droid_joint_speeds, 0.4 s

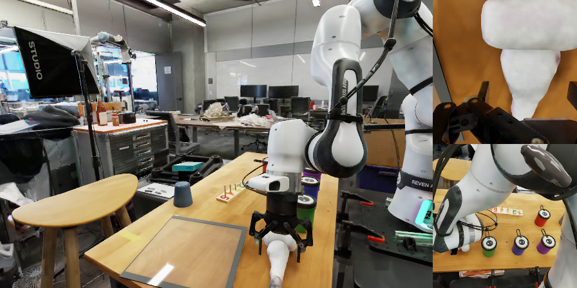R joints 10 27 30 -144 11 175 -76, 341 349 23, -5 27 -96, -98 -19 0, 82. Camera 251 832 426, 46 -86 -23, -88 -48 -1

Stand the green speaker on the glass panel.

[0.16, -0.40, -0.11, -0.07, -0.14, -0.37, 0.14, 0.00]
